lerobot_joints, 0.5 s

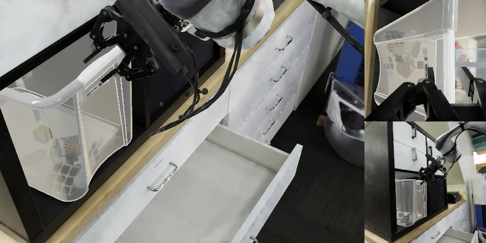R joints -10 14 6 -100 48 146 40, 772 4 323, 63 39 -67, 71 5 70, 40. Camera 306 468 784, 39 -62 -68, -85 -53 0
{"j1.pos": -9.7, "j2.pos": 13.6, "j3.pos": 6.0, "j4.pos": -99.6, "j5.pos": 48.0, "j6.pos": 146.0, "j7.pos": 39.8, "grip.pos": 45}

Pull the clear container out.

{"j1.pos": -9.1, "j2.pos": 13.7, "j3.pos": 5.4, "j4.pos": -99.6, "j5.pos": 48.0, "j6.pos": 146.2, "j7.pos": 39.8, "grip.pos": 45}
